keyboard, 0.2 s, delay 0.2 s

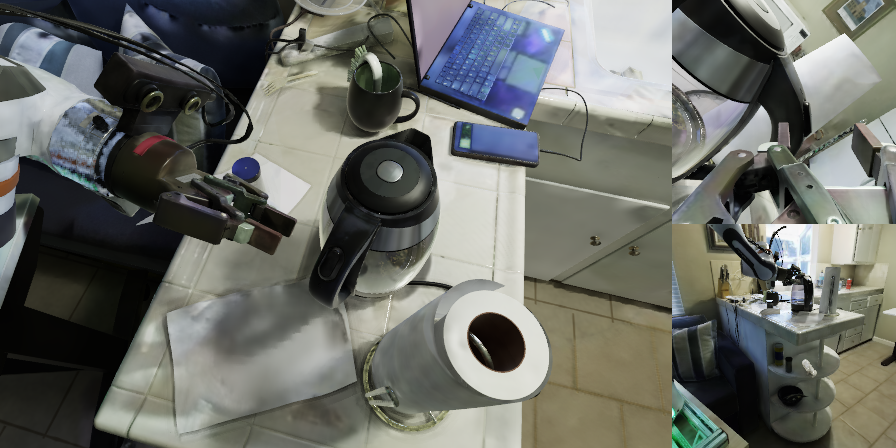R -55 331 159, 90 17 -41, -17 -72 -67, 49. Camera 876, 1 89 45, 100 -1 0

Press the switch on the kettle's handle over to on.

> a5 f2 w2 i1 l1 z37
